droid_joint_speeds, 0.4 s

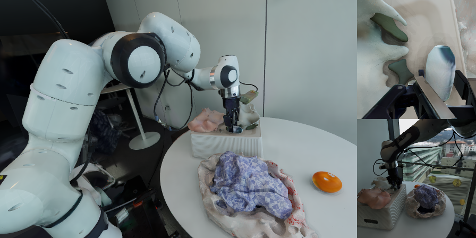R joints -9 39 23 -86 -20 118 -92, 688 90 180, -5 -8 -100, -93 -36 7, 46. Camera 193 -401 567, 36 85 -39, 87 -46 -20

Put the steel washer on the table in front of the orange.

[0.01, 0.00, -0.01, 0.01, -0.01, -0.01, 0.01, 0.34]
